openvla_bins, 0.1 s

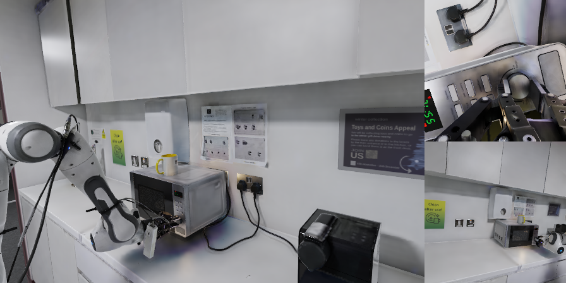R -158 352 1077, 79 -3 62, -19 94 28, 29. Camera 580, -4 -99 -14

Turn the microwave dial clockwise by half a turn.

128 128 128 128 128 128 13
